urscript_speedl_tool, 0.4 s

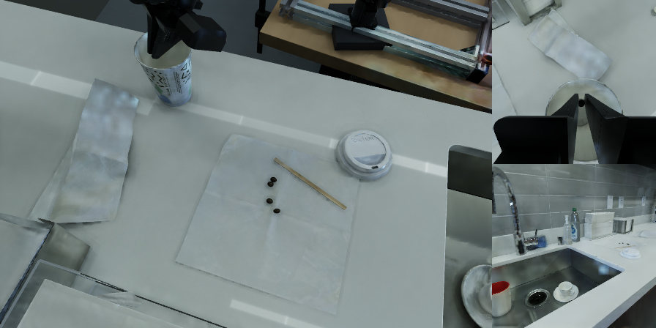R -129 397 398, -46 81 -36, -61 0 79, 6. Camera 516, 1 89 46, 100 -2 0

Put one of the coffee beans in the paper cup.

speedl(in_tool([-0.016, 0.003, 0.033, 0.00, -0.09, 0.00]), a=5)
rq_move(244)
